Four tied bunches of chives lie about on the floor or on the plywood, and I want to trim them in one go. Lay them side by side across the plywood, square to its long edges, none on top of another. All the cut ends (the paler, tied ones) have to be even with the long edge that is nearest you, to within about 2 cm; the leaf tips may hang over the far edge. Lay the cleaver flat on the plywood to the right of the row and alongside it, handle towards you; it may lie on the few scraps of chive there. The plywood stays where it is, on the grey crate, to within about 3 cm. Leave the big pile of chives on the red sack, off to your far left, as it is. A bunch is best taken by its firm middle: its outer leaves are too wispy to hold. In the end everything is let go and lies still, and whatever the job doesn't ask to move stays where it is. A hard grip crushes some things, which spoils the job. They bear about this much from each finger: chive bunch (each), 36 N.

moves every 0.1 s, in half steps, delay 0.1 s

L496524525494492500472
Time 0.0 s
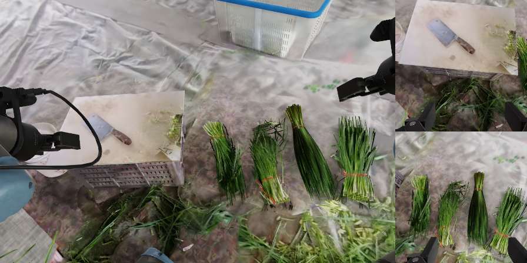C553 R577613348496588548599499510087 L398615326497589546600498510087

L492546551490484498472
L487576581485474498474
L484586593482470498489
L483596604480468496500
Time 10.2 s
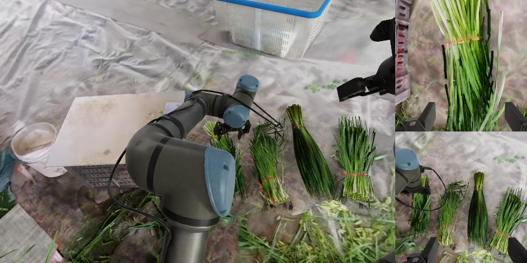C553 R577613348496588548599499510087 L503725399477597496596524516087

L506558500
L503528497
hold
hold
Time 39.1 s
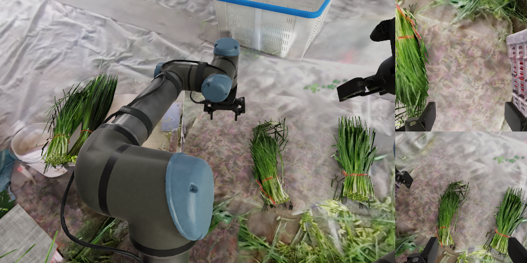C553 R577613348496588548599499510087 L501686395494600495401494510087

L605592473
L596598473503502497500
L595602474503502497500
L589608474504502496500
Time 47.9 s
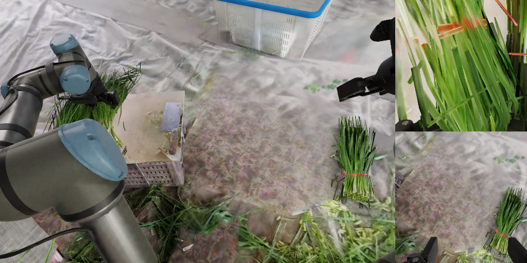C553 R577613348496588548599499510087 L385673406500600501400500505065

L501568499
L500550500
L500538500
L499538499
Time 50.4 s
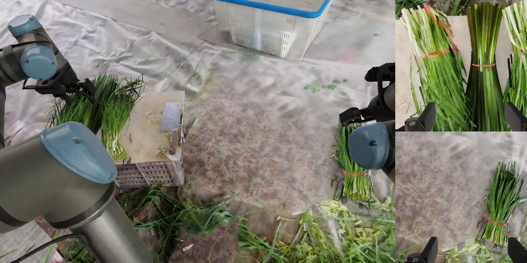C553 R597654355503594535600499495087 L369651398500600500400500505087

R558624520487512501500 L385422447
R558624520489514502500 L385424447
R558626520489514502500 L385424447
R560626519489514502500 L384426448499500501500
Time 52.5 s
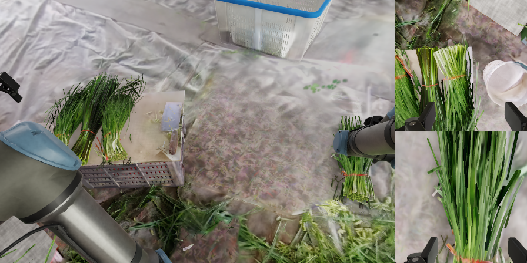C553 R636735371503600509594500466087 L328625380500600500400500505087

R522564537
R517564531
R509560522
R506554516
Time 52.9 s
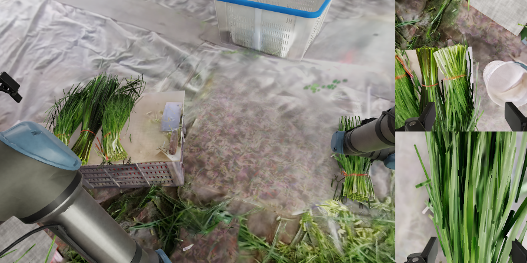C553 R639746377503600509594500466087 L328625380500600500400500505087

R502546509
R501542501
R500526500
R500512500
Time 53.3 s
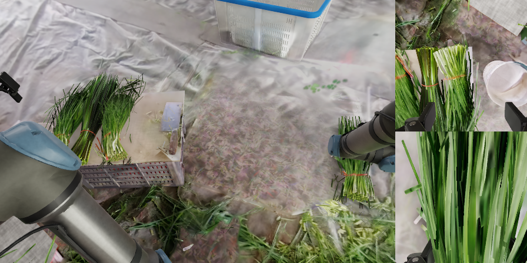C553 R640754379503600509594500466087 L328625380500600500400500505087

hold
hold
R500498500500500500460
R500494500500500500460
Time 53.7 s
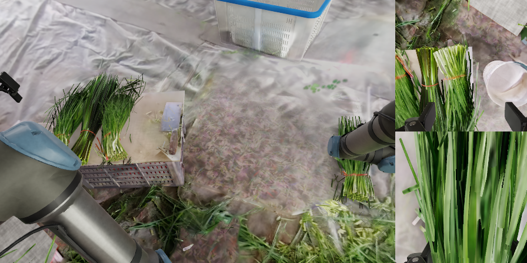C553 R640755379503600509594500466087 L328625380500600500400500505087

R500494500500500500460
R500496500500500500460
R500498500500500500460
R500498500500500500460
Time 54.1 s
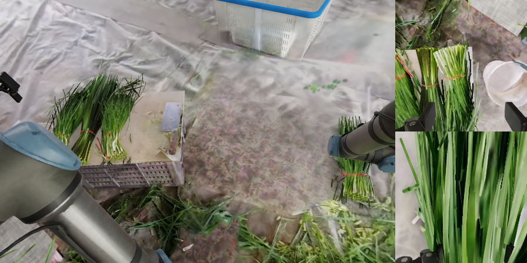C553 R640754379503600509594500466069 L328625380500600500400500505087

R500470500500500500460
R500442500
R493398501
R486376502500496500490
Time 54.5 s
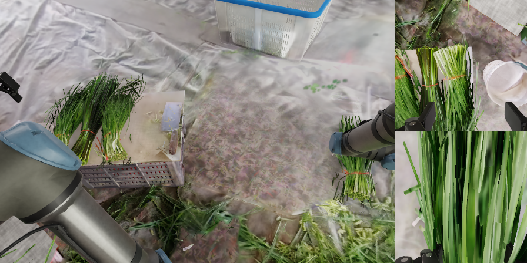C553 R640748379503600509594500466069 L328625380500600500400500505087

R459366508501494501490
R437376511501494501490
R406398515501494501490
R391414517501494501490
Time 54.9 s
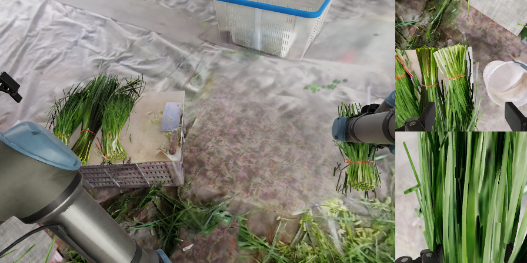C553 R632725380502600509595501469069 L328625380500600500400500505087

R377432519500494503490
R373436520500494503490
R370440520
R370440520500494500490
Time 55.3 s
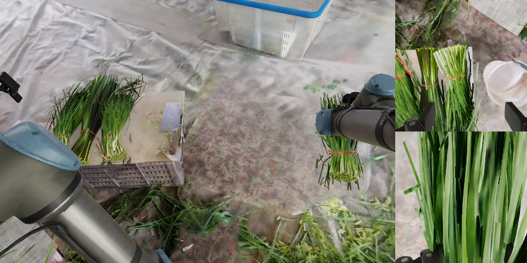C553 R610712383500600510596502472069 L328625380500600500400500505087

R371442521500494500490
R371440521501492501490
R370440523501494501490
R371440521501494501490
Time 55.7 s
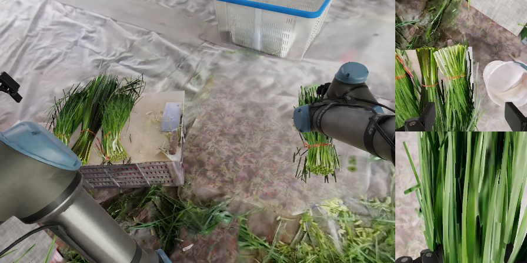C553 R586702387499600509597503476069 L328625380500600500400500505087

R370440523
R370438523501494501490
R370438523501494501490
R371438524501494501490
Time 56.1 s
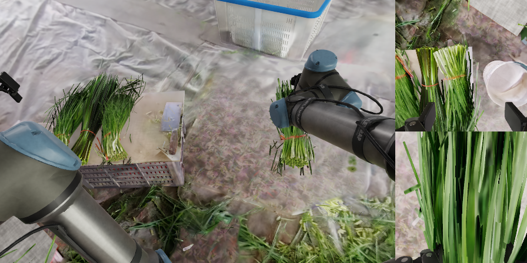C553 R563691390498600510598504479069 L328625380500600500400500505087

R370440523501494501490
R370438523501494501490
R370442520500494503490
R371442521500494503490
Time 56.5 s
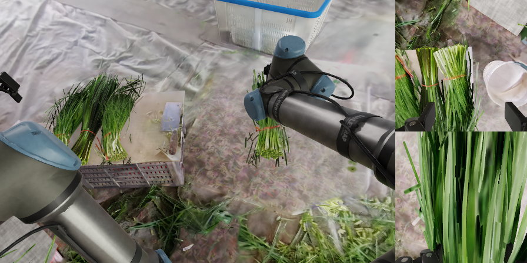C553 R539680394497599510598505483069 L328625380500600500400500505087

R369448521500494503490
R366450521501494501490
R363458518500494500490
R362460517
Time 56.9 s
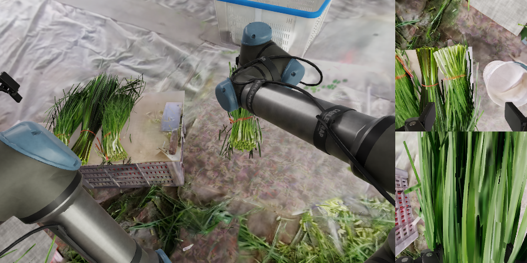C553 R515670398495599510599506487069 L328625380500600500400500505087

R360470515500494500490
R359474514500494503490
R358484512500494503490
R358488509500494503490
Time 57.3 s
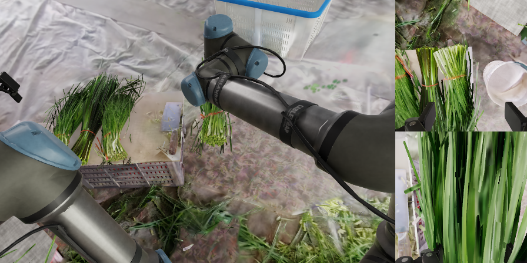C553 R490664400494599510599507491069 L328625380500600500400500505087

R357498508
R358504506500494500490
R357512505500494500490
R355514503500492500490
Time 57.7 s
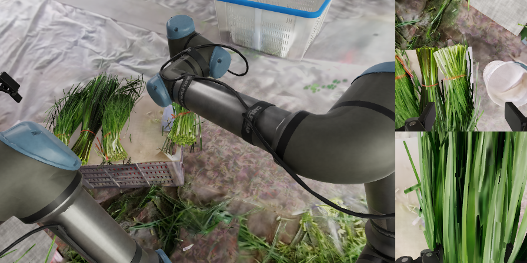C553 R464663402493599510600508494069 L328625380500600500400500505087

R355516503501494501490
R355514503500494503490
R357516502
R357516502499494501490
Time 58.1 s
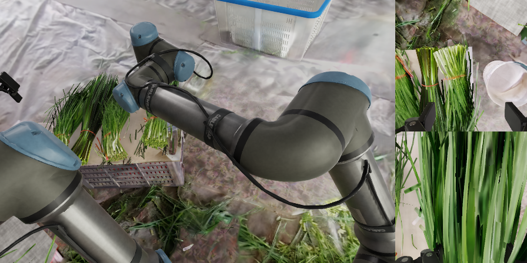C553 R438665402491599510600509498069 L328625380500600500400500505087

R375516502
R395514503500494500490
R442510501
R474506501
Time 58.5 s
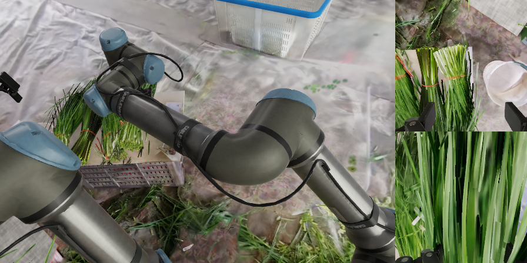C553 R417667402490599509600510501069 L328625380500600500400500505087

hold
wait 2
R503524500500502494490
R506544500501502489490
R507566499499502484490
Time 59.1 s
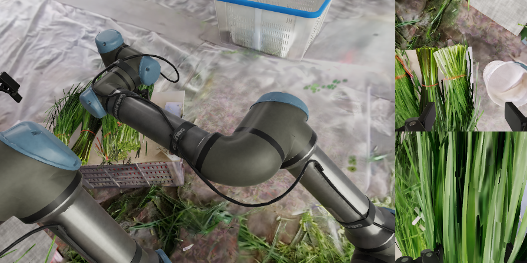C553 R415670403492599509600508501069 L328625380500600500400500505087

R507574499499500484490
R504562499499500490490
R503546500
R500538500
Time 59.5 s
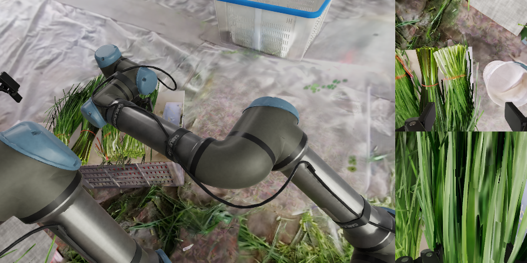C553 R417680403500600509600500501069 L328625380500600500400500505087

R500538500
R500528500
R500514500
R500504500
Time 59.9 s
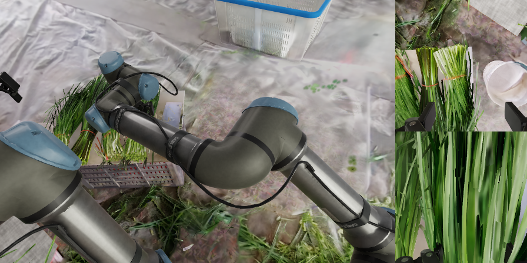C553 R417686403500600509600500501069 L328625380500600500400500505087

hold
R500500500500502500519
R500500500500500500519
R500500500500500500519
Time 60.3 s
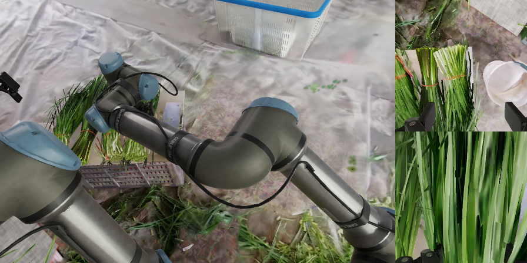C553 R417686403500600509600500500072 L328625380500600500400500505087

R500500500500500500513
hold
hold
hold
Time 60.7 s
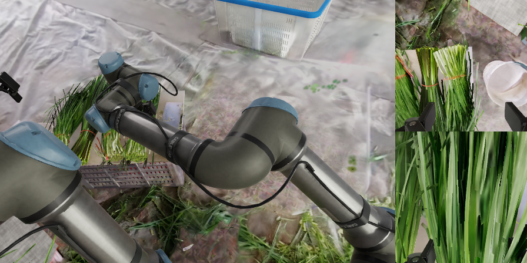C553 R417686403500600509600500500087 L328625380500600500400500505087

hold
R500472500
R500444500
R504398496503500503500
R509374492503500506500
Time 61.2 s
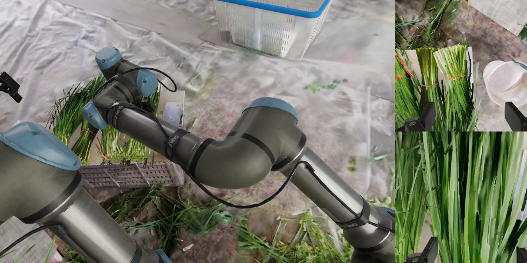C553 R417682403500600509600500500087 L328625380500600500400500505087

R537368475501498510500
R557376462501498513500
R589402444501498513500
R600416437502500511500
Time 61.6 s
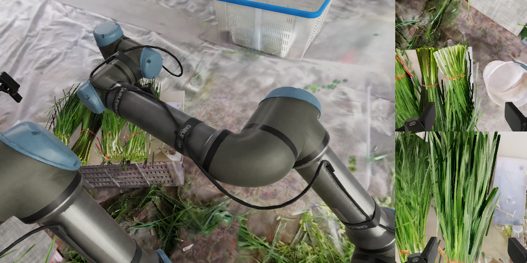C553 R424659398494599510600506501087 L328625380500600500400500505087

R610430431502500511500
R609432432502498511500
R609432432502498511500
R609432432501498513500
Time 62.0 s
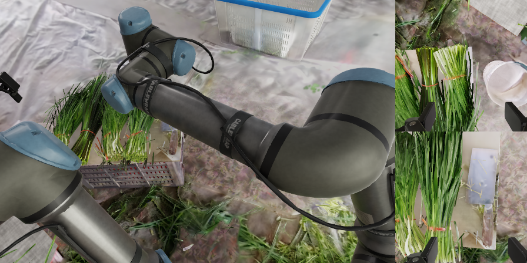C553 R443646386487599511599513502087 L328625380500600500400500505087

R594442440502500511500
R579452451501500510500
R543474473
R519488488
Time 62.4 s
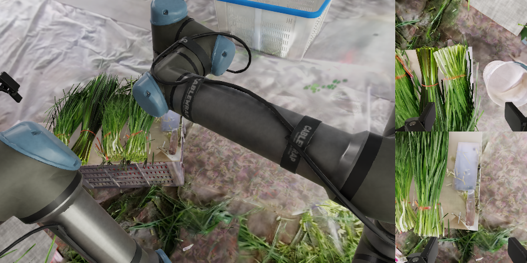C553 R459636376481597512598519502087 L328625380500600500400500505087

hold
hold
hold
hold
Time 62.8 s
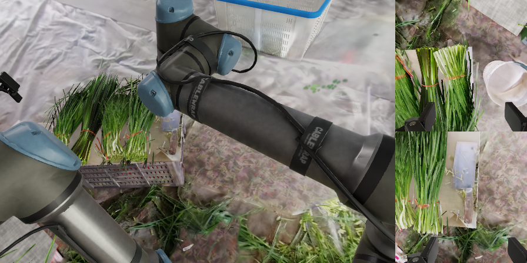C553 R460635375480597512598520502087 L328625380500600500400500505087

hold
hold
hold
hold
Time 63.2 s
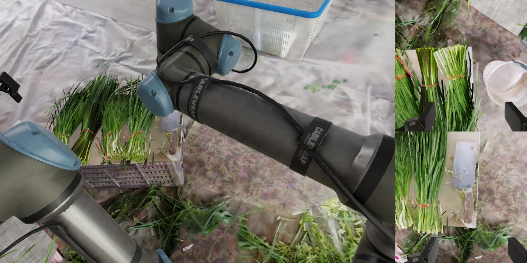C553 R460635375480597512598520502087 L328625380500600500400500505087

hold
hold
hold
hold
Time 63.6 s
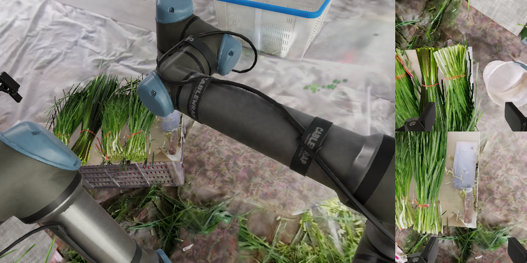C553 R460635375480597512598520502087 L328625380500600500400500505087

done
